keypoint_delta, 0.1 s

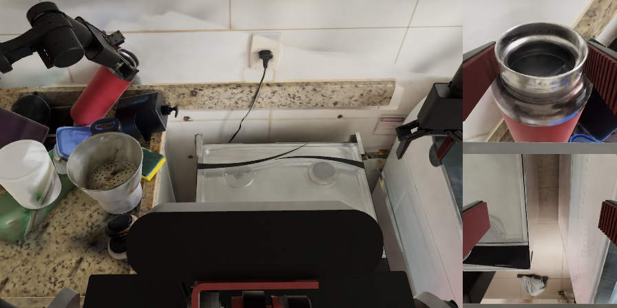R 432 780 612, -3 100 3, 100 3 -1, 86. L -291 702 882, 15 78 61, 60 42 -68, 66. Camera 941, -1 78 63, 100 2 0

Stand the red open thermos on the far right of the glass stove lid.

L469459491499465544539505483
